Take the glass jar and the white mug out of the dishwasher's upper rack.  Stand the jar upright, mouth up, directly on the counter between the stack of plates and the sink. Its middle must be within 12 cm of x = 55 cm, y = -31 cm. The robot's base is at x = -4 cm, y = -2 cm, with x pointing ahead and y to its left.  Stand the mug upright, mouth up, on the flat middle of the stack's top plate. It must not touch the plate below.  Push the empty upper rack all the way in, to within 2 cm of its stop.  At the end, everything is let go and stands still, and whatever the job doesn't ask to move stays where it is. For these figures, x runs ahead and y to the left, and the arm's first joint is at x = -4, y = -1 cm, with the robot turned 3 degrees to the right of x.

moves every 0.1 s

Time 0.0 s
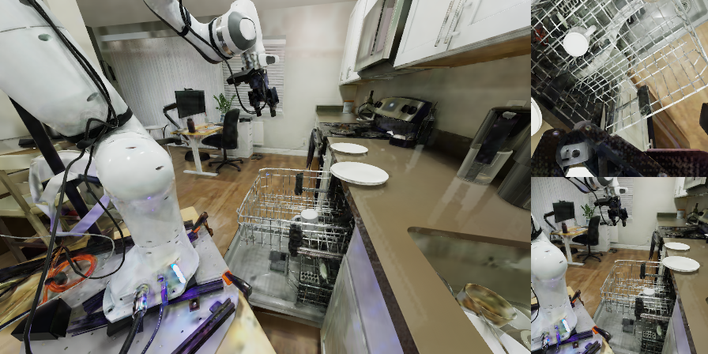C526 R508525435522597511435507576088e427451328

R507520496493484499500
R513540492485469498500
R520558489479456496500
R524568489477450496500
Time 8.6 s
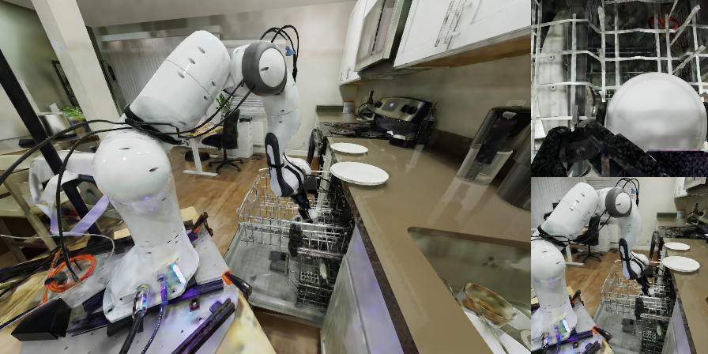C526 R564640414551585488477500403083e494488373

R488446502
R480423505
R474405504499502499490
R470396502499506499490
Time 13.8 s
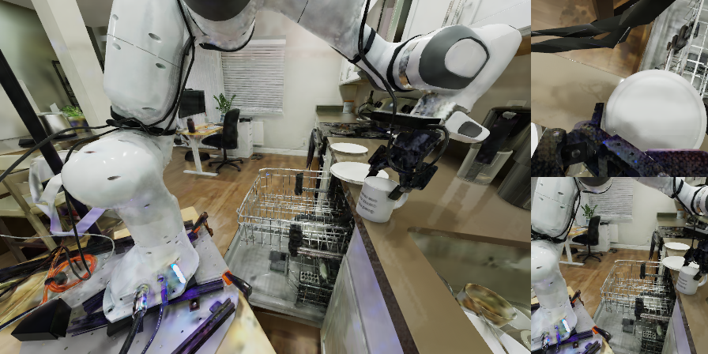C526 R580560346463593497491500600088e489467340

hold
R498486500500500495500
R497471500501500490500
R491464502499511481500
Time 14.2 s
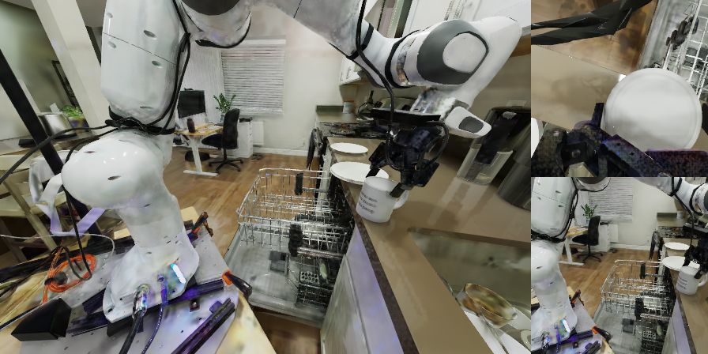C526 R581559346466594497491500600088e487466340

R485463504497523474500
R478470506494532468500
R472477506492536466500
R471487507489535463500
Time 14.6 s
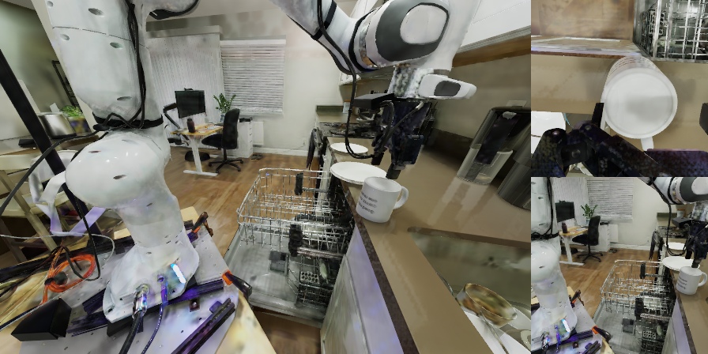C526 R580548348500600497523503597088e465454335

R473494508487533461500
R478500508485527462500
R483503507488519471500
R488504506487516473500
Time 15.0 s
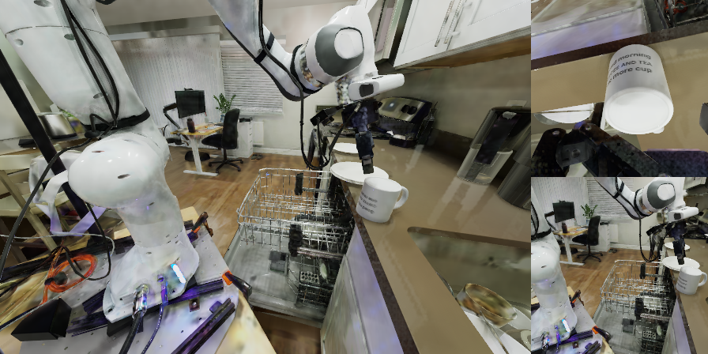C526 R575548352532593479549503587088e446450332

R495502500490512480500
R501502498486512477500
R504501497488508481500
R505503497484509476500
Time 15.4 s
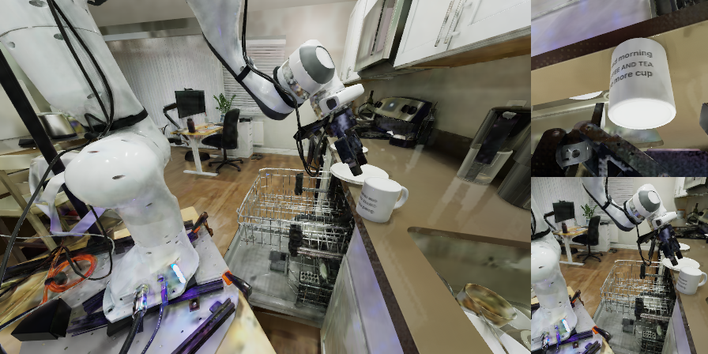C526 R573550353547581464558502581088e443450333

R506501498487507480500
R507505497482507475500
R508508497476508470500
R511514497471507465500
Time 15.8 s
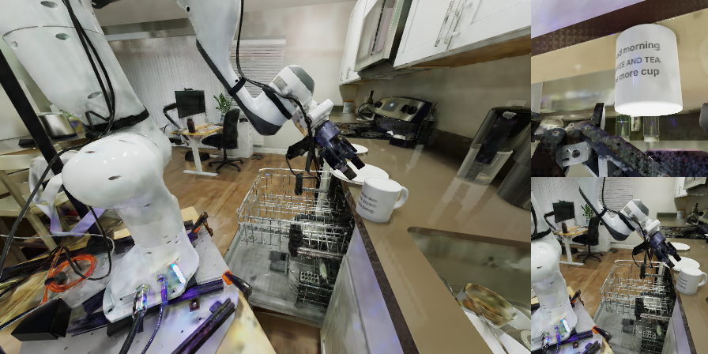C526 R571552352562558447564501577088e445451337

R514520502470505463500
R518525505470502463500
R521529507470501463500
R526530505474499467500
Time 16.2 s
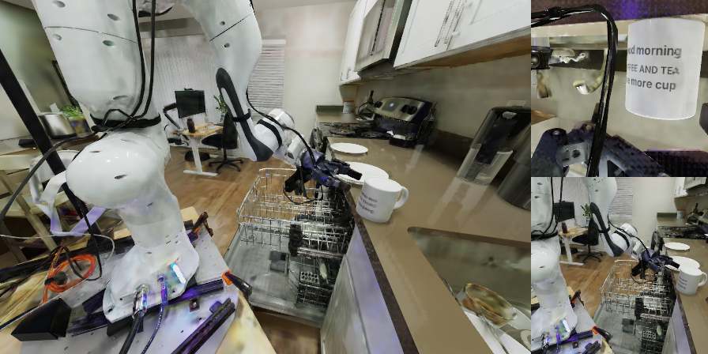C526 R571557349573513433567502574088e463455346

R531530504477499471500
R534524502484499480500
R535516499489500486500
R532507498494501491500
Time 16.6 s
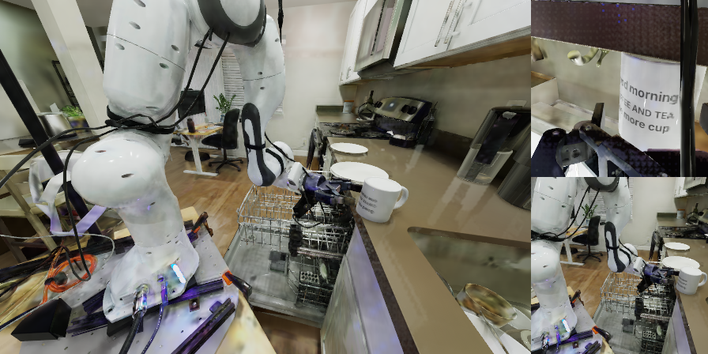C526 R576565347574489434567501575088e483467354

R529499497497500494500
R527496497498500495500
R525496496498500496500e516510494
R525498494499500497500e516510492
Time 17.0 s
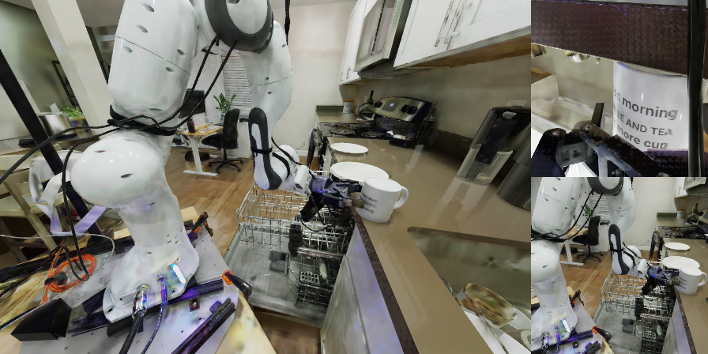C526 R581565345574486434567500574088e486469354

R525501492
R523502491
R521502491
R518503495
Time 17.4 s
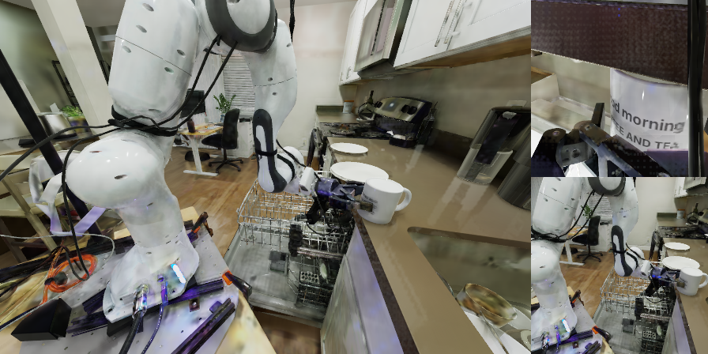C526 R584564341573486434567500574088e488470352

R515503499
R514503501
R513503503
R513503503
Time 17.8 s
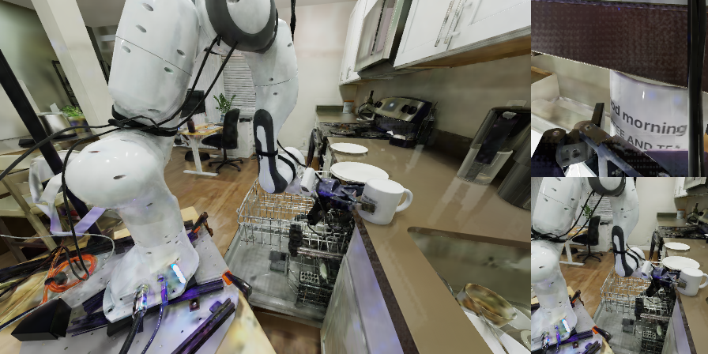C526 R585564341573485434567500574088e489470352

R513503503
R512503502
R508502501
R505501501
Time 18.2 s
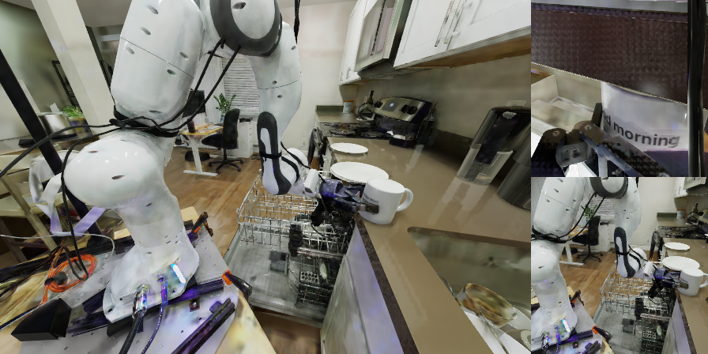C526 R588565341573485434567499574088e490471352

R502500502
R500498502
R498498502
R498497502
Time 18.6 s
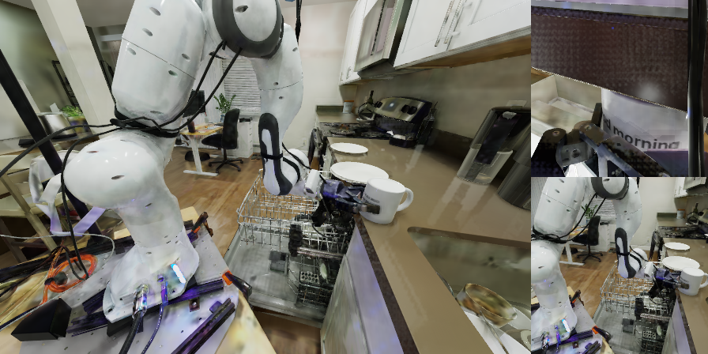C526 R588566341573485434567499574088e491472352

R498497501
R498497501
R498497500
R498497500
R498498499
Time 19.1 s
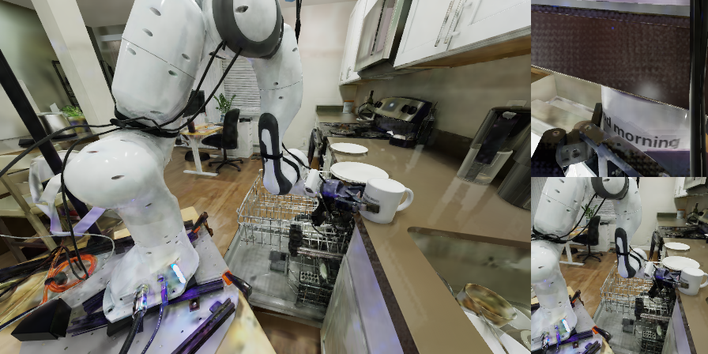C526 R588565342573485434567500574088e491472352

R498498499
R498499499
R498499499
hold
R498499499500500500460
R498499499500500500460
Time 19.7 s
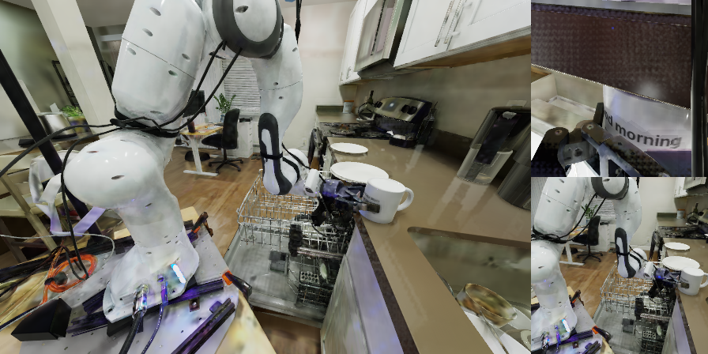C526 R588565342573484434567500574084e491472352

R499499499500500500460
R499499499500500500460
R499499499500500500460
R499499499500500500460
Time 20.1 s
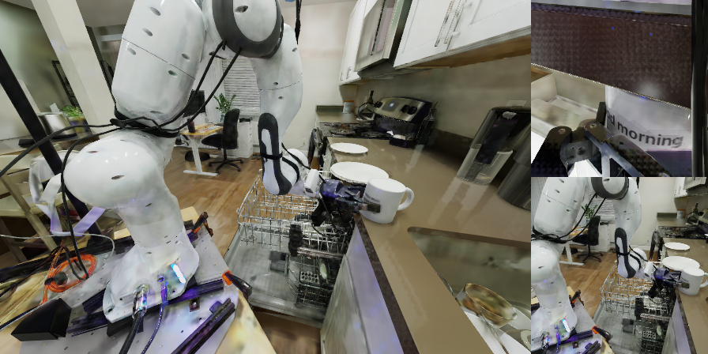C526 R588565341573484434567500574083e491472352

hold
hold
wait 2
R501482500497498504490
R501464501494497509490
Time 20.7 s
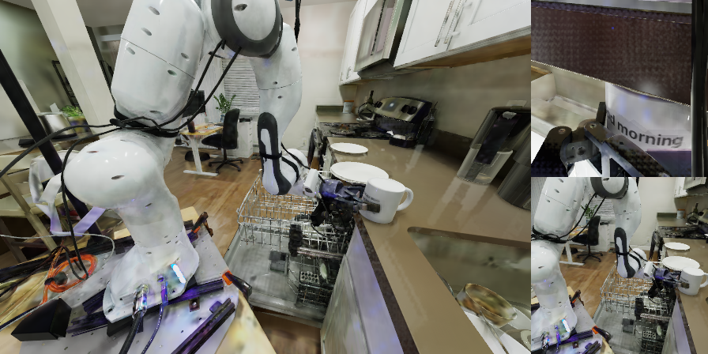C526 R587565341574485434567502574083e489470351

R503455505482496519490
R504449509473496527490
R504455514459496536490
R504465517453496540490
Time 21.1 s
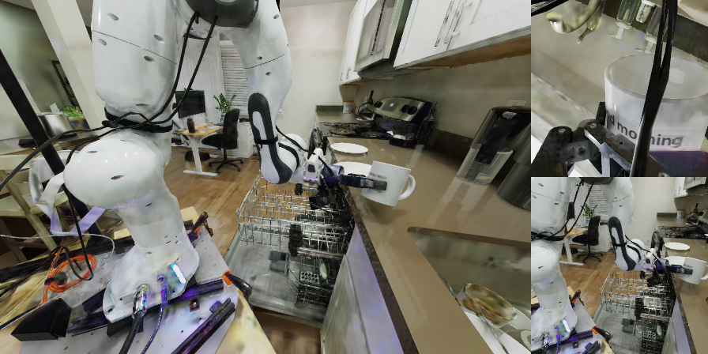C526 R589553345579488440559541570083e479462348

R503477514461497532490
R505482515459497533490
R505488512469497524490
R507486515464497528490
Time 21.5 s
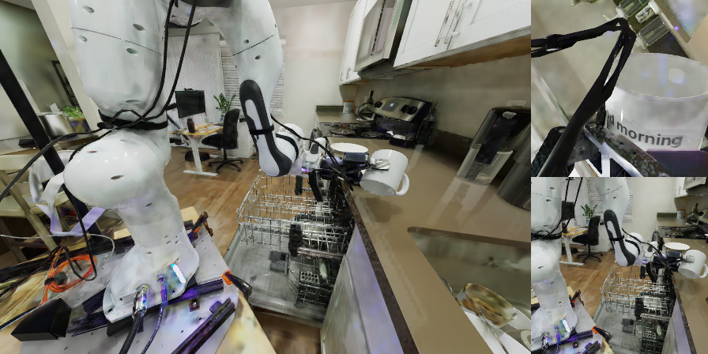C526 R589549349583493445538580547083e472458346

R506487512472497521490
R508485519464497526490
R507487517472497520490
R509486523464496525490
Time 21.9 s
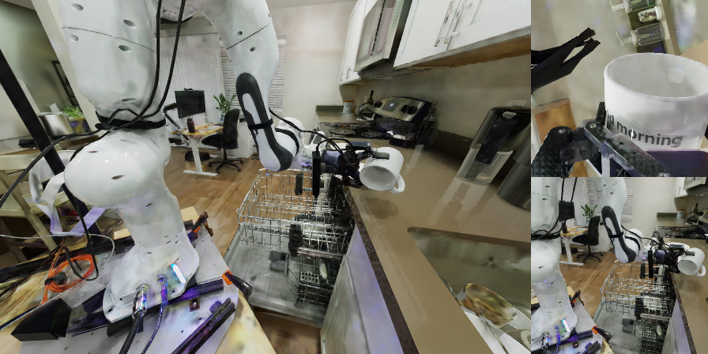C526 R589547353586497449515597518083e468457345

R509488520472496520490
R514489533461494525490
R518491543455493527490
R518492540461493523490
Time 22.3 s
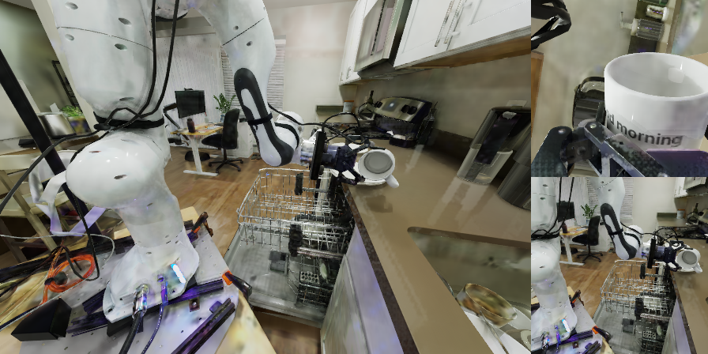C526 R590545361589500454489597479083e466456345

R521495550457491524490
R519497538468493518490
R522500546462492521490
R521501538471494516490
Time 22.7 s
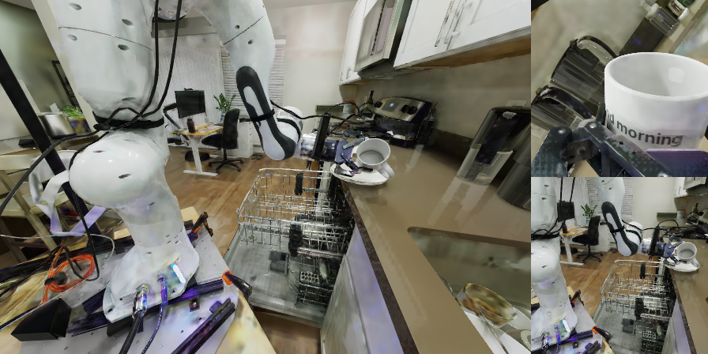C526 R593544372592503460472578443083e466456346

R523503547463492520490
R521503539471494516490
R523504547464492520490
R521504539472494516490
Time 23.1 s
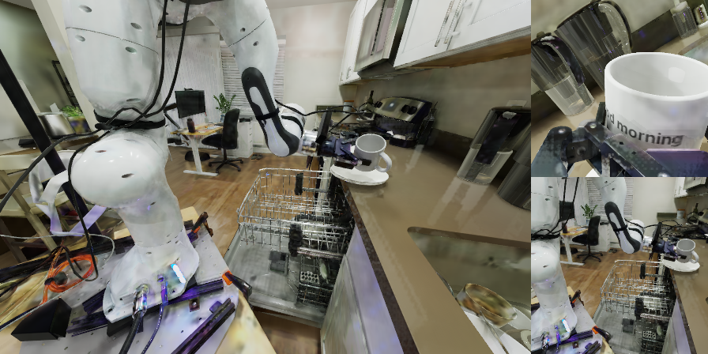C526 R595544381594507465467551421083e468457348

R522507546465494520490
R523509553459493523490
R522518549468495519490
R520526541480497513490
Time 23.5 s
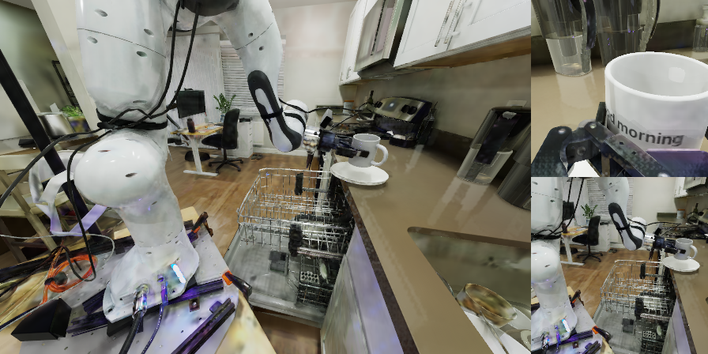C526 R599546395594513469468507406083e472460351

R518532526491499507490
R515534515497501503490
R514531509
R513525507
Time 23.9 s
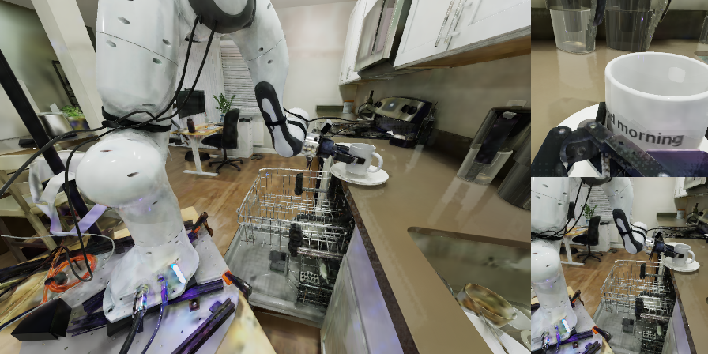C526 R600556398593517469469499405083e478463355

R512518507
R511513507502501497490
R511510507502501497490
R510509507502500497490
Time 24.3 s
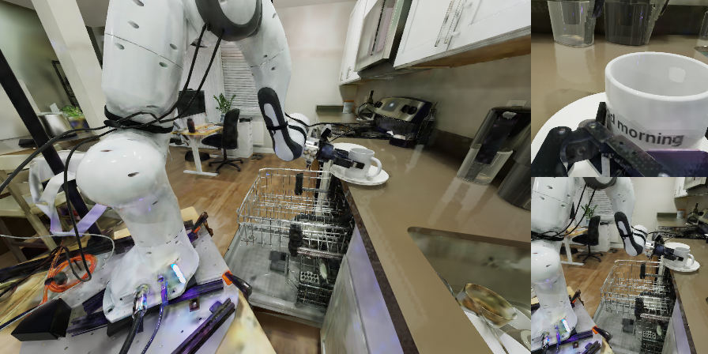C526 R600560398593517468468498405083e480465356

R510509507503500497490
R509509506503500497490
R509509506503501498490
R509509506503501498490
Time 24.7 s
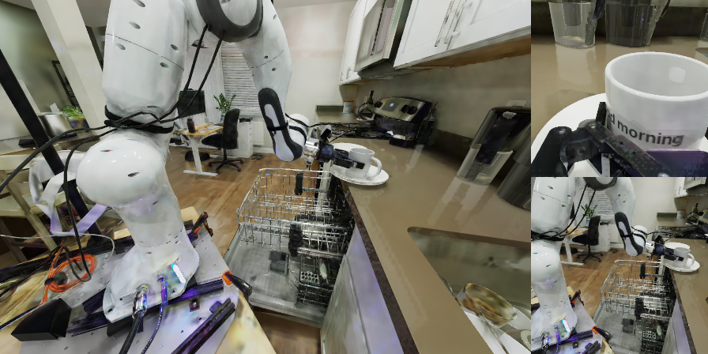C526 R601560399593516469468498405083e481466356

R509509506503501498490
R509509506503501498490
R508509505
R506509504
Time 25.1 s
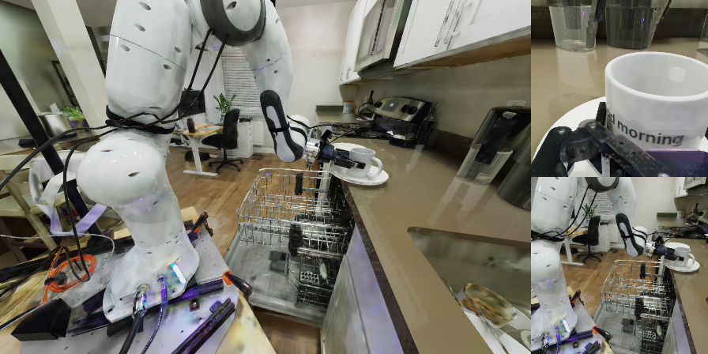C526 R602560400594515468468500405083e482467357

R503508502
R501508500
R499508499
R499508499
R498508499
R498505499
R498501499
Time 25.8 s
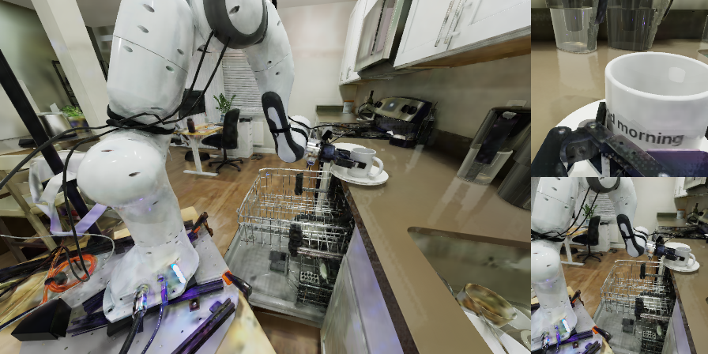C526 R603560400594514468467500405083e483468358

R498501499501500502514
R498501499501500502506
R498501499501500502506
hold
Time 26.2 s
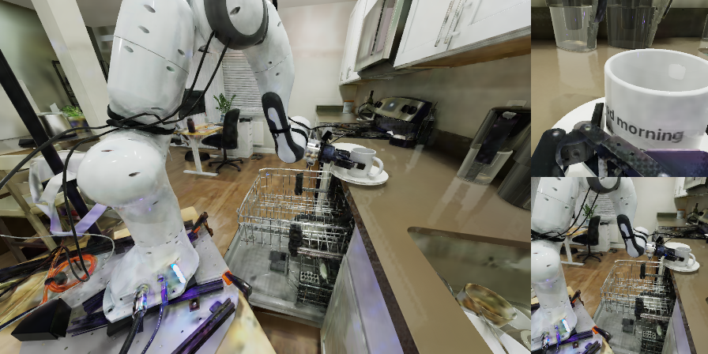C526 R603561400594515468467501405089e483468358

R499498499
R499496499
R499496498
R498496497
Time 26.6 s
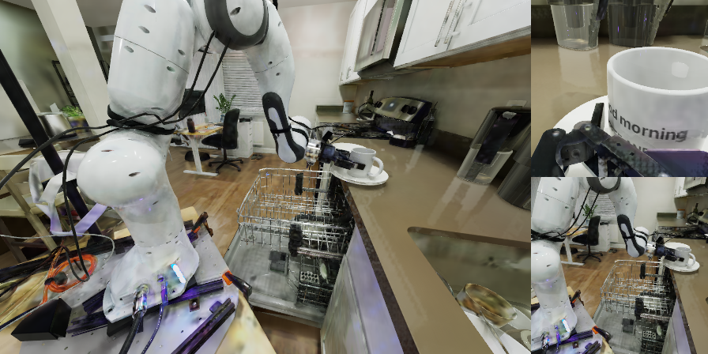C526 R603561401594516468468501405089e483468358

R498496497
R497496497
R497497498
R488495502
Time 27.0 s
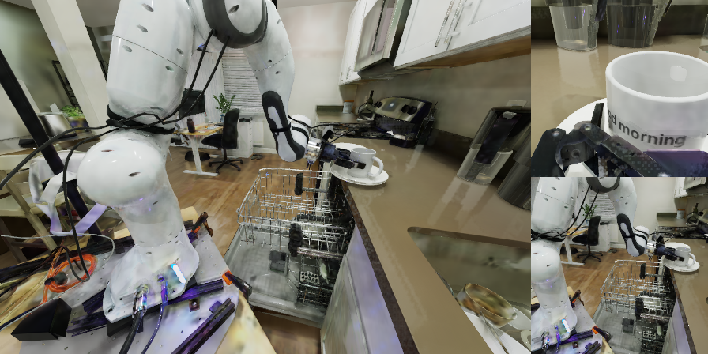C526 R603560400593516468467502406089e482467358

R479494506
R457488514
R439483521
R420492523500499505500
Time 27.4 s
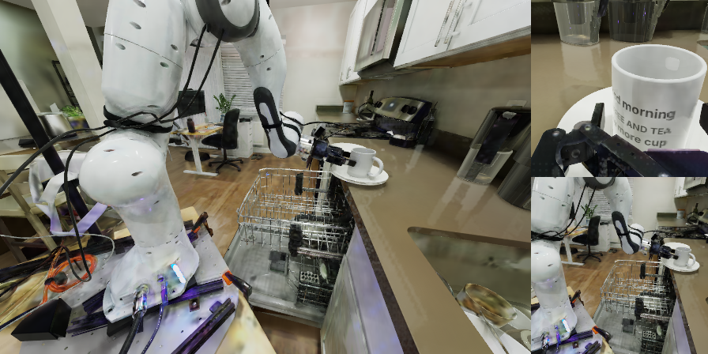C526 R593559405593519468467502405089e477464357

R409503521502498510500
R403517517503498517500
R402527515504497521500
R403532514505496524500
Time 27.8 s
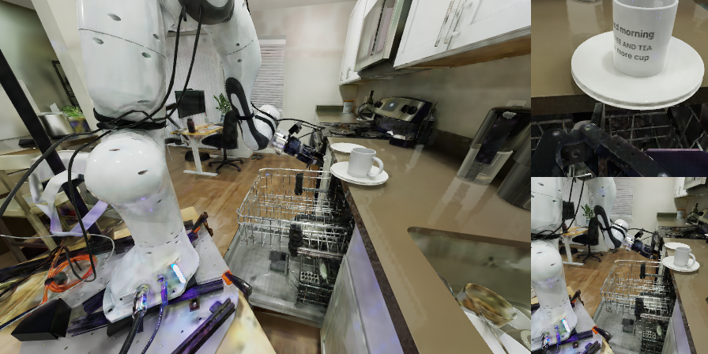C526 R565566413588538472469501405089e465458356

R404534514505496525500
R405535515506496525500
R405535515506496525500
R405536516506496525500
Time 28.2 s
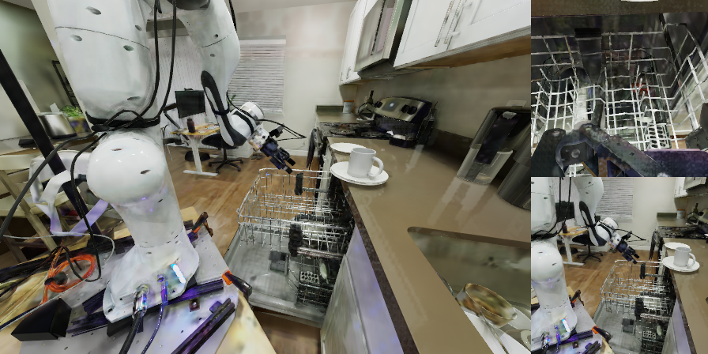C526 R536578420574564479472501404089e456455353

R406537516505496525500
R407537516505496525500
R407538516505496525500
R415541514504497521500
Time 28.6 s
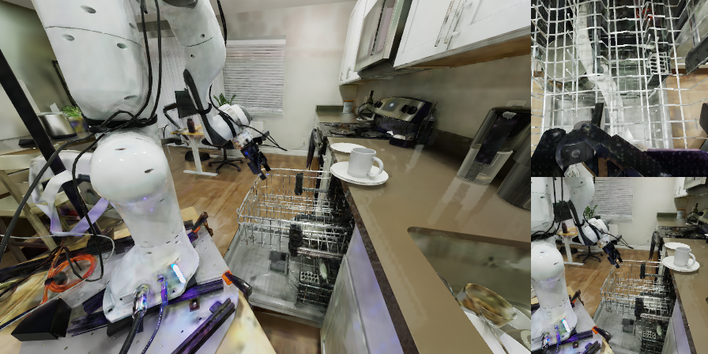C526 R507590427554583487475501403089e451454353

R423544513503497517500
R435550510501498510500
R442557510500499506500
R461546507499500503500
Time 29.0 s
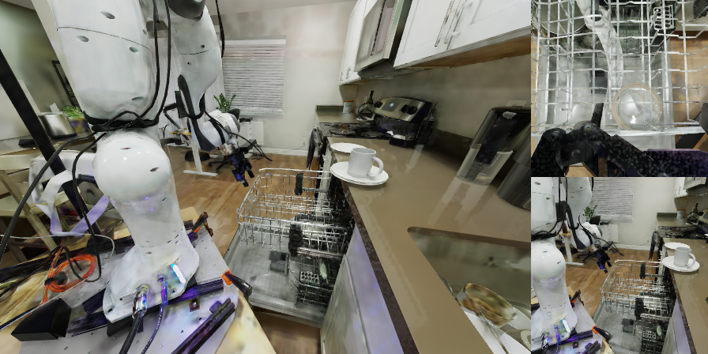C526 R487601429545589491478501402089e453455357

R478532506
R493517506
R502507507
R504503506
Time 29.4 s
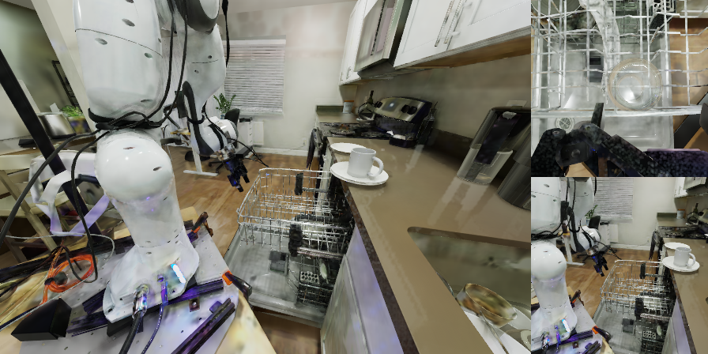C526 R483607430543590490478500403089e457458361

R504503505
R503503503
R501504501
R500503501
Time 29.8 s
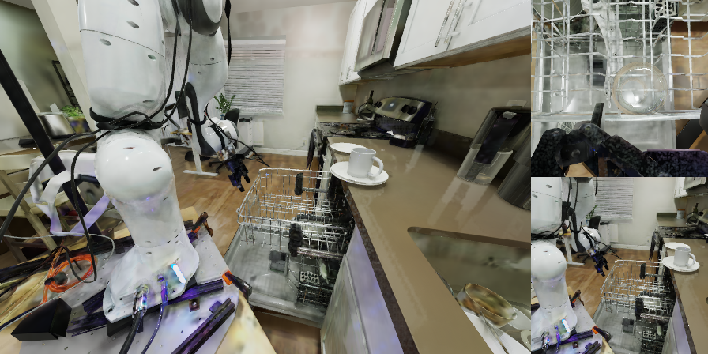C526 R484607431544589490478500403089e458459362

hold
hold
hold
R500498499
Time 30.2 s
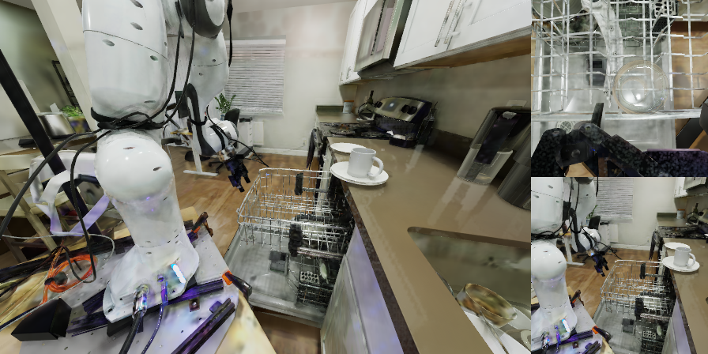C526 R484608431544589490477500403089e459459363

R500498499
R500498498
R500498498
R501498498
R501498498
R501498498
R500498498
R500498498
R500499498
R500499498
R499500498
hold
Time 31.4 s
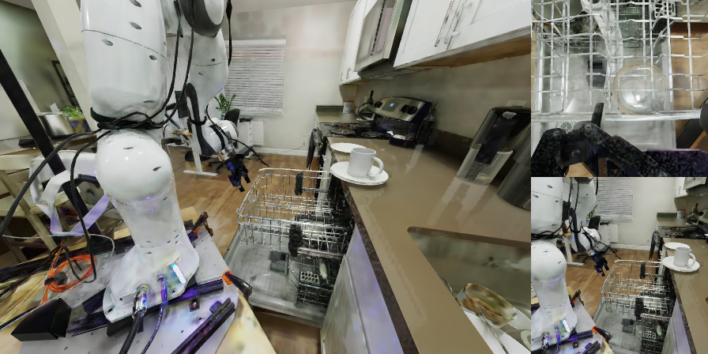C526 R484608431545589490478500403089e459459362

hold
hold
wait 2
R503515501
R506529502
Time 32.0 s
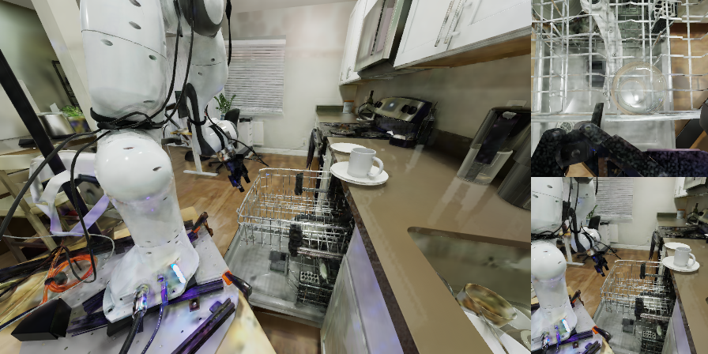C526 R484608431545589490478500403089e459459362

R511540501
R514548500
R514548502500501503500
R513545505500501503500
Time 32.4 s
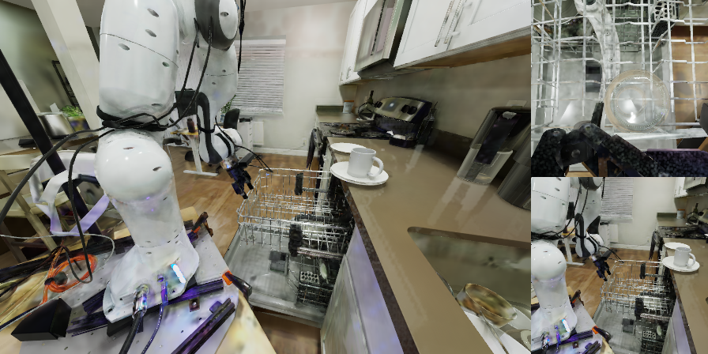C526 R488617428546588489478500403089e466464367

R510540507501501503500
R509536508
R507531507
R506527506
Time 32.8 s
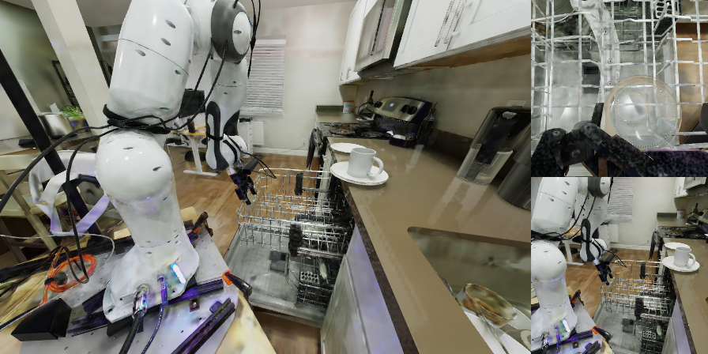C526 R491624427545589489477500403089e472468371

R503521506
R501516506
R500513506
R499512507
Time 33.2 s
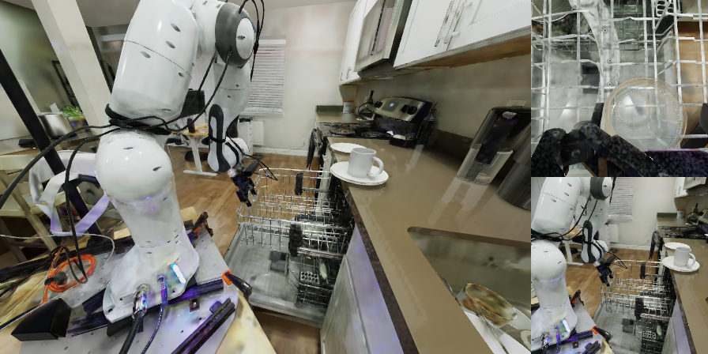C526 R492626427545589489476500403089e474470372

R500511507
R500511506
R500510505
R499508503
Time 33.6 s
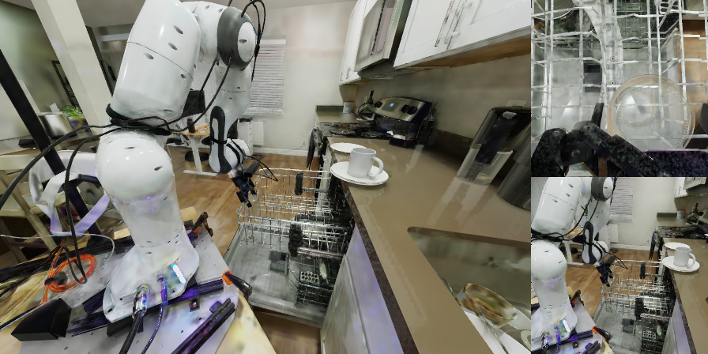C526 R492628428544589490477500403089e474471373

R499505502
R500501501
hold
R501497500
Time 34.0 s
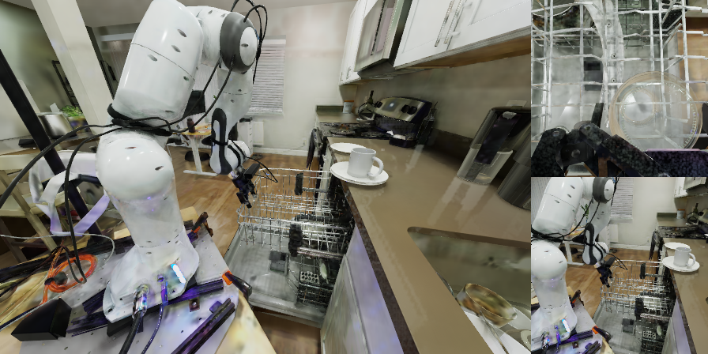C526 R492629429544589490477500403089e475472374

R500497499
R500498499
R500498499
R500498499
R500498499
R500498499
R500498499
R500498499
R500498499
R500498499
R500498499
R500498498
R499499498
R499499498
hold
